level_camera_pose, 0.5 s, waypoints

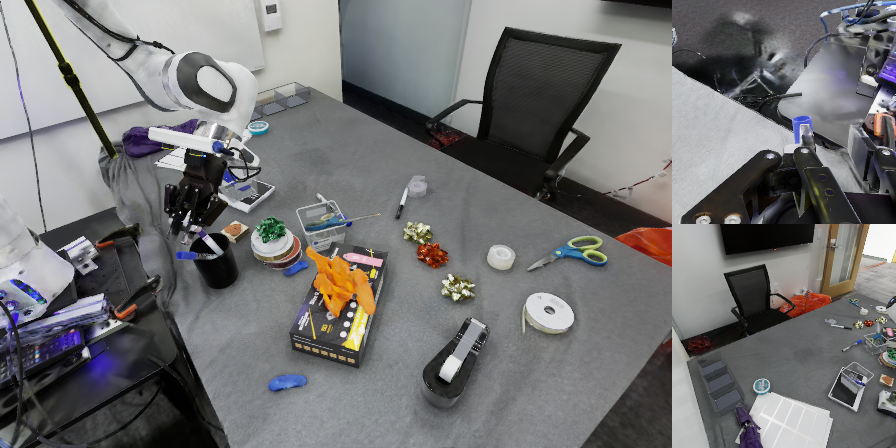R -320 443 484, -34 59 -73, -91 -1 41, 32. Camera 616, -4 66 75, 100 5 0
R420611371466559427409499541032

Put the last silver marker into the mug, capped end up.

R426601382469562428407497537032
